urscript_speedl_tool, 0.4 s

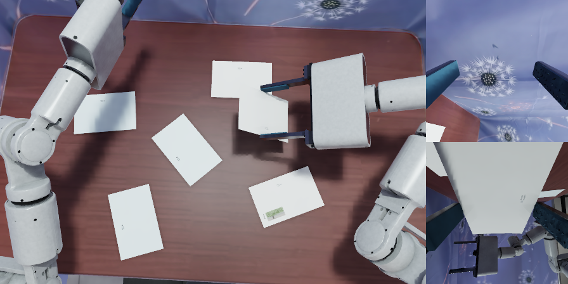R 107 665 214, -86 50 4, -4 0 -100, 90. L -127 513 397, 40 8 91, 21 -98 0, 94. Camera 785, 0 97 23, 100 0 0

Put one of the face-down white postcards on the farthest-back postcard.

speedl(in_tool([-0.003, 0.001, 0.001, -0.01, 0.00, 0.00]), a=5) # right
rq_move(25) # right
speedl(in_tool([-0.044, -0.217, -0.071, 1.35, -0.48, -0.87]), a=5) # left
rq_move(0) # left
